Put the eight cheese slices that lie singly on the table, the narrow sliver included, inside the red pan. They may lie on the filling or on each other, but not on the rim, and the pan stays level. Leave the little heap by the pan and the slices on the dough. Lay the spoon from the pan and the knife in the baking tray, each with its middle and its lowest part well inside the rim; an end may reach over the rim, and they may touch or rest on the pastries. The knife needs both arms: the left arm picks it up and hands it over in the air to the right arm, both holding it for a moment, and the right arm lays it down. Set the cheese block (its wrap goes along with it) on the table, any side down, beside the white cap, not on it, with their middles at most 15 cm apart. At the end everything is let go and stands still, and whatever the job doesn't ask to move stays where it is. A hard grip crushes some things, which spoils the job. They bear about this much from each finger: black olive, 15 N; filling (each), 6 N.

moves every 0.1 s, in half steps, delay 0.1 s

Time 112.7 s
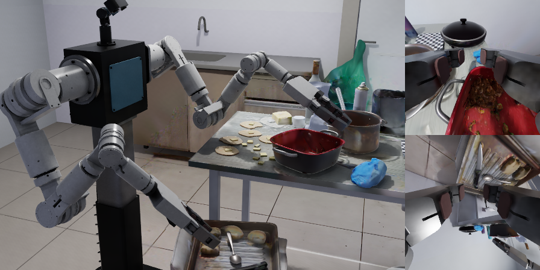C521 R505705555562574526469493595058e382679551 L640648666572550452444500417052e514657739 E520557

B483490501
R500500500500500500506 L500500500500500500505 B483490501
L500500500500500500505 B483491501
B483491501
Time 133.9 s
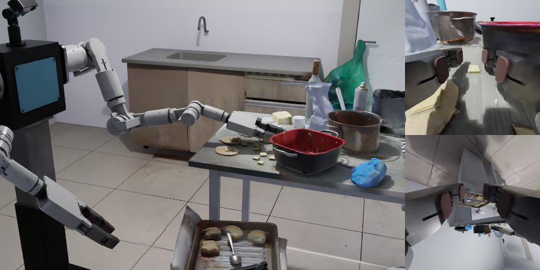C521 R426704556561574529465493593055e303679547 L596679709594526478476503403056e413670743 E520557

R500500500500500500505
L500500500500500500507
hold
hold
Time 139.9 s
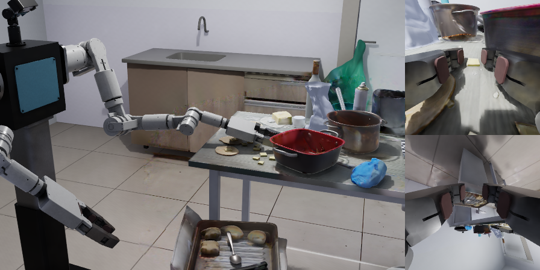C521 R426704556561574529465493593054e304679547 L595684709595525482481503402054e410671739 E520557

hold
hold
hold
R500500500500500500505
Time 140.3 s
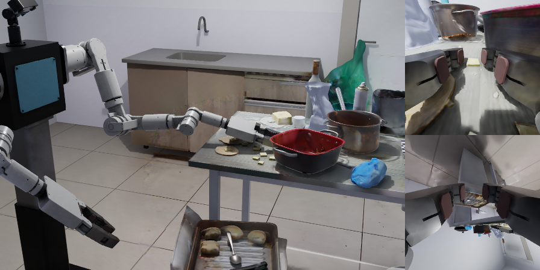C521 R426704556561574529465493593056e304679547 L595684709595525482481503402054e410671739 E520557

hold
hold
R500500500500500500506
hold
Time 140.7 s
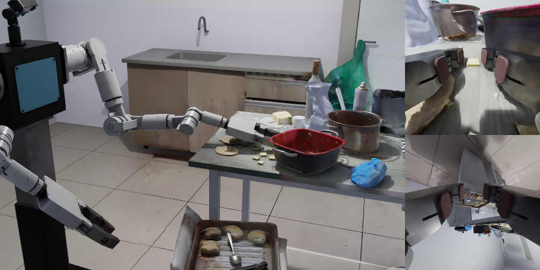C521 R426704556561574529465493593057e304679547 L595684709595525482481503402054e410671739 E520557

hold
R500502500500500500507
hold
hold
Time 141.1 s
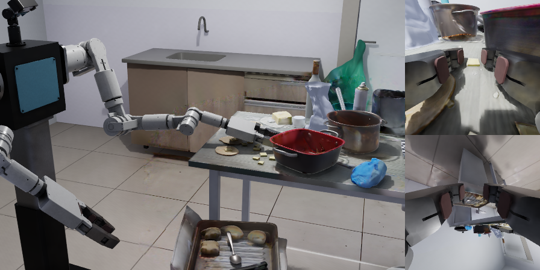C521 R426704556561574529465493593055e304679547 L595684709595525482481503402054e410671739 E520557

R500500500500500500505
hold
hold
hold
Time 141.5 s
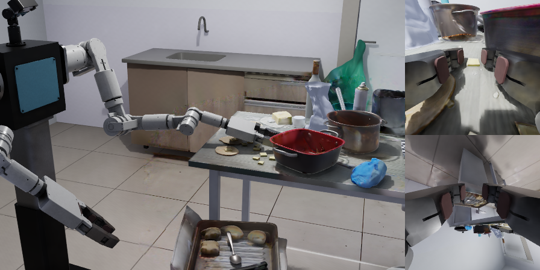C521 R426704556561574529465493593055e304679547 L595684709595525482481503402054e410671739 E520557

hold
hold
hold
hold
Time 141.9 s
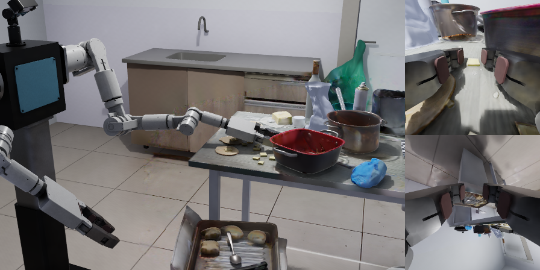C521 R426704556561574529465493593057e304679547 L595684709595525482481503402054e410671739 E520557

hold
hold
R500500500500500500505
hold
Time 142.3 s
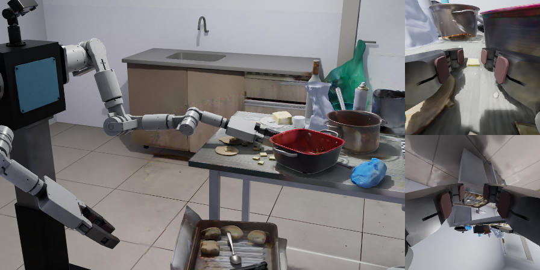C521 R426704556561574529465493593057e304679547 L595684709595525482481503402054e410671739 E520557

hold
R500502500500500500506
hold
hold
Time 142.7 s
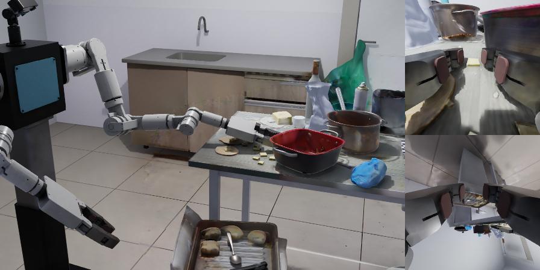C521 R426704556561574529465493593055e304679547 L595684709595525482481503402054e410671739 E520557

R500500500500500500505
hold
hold
R500500500500500500506
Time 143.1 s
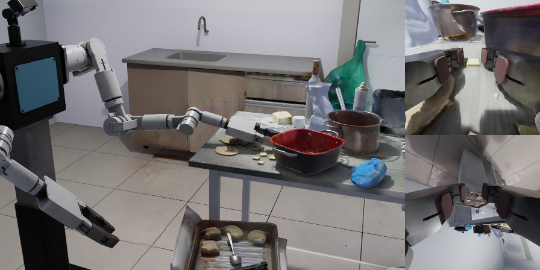C521 R426704556561574529465493593055e304679547 L595684709595525482481503402054e410671739 E520557

hold
hold
R500502500500500500505
hold
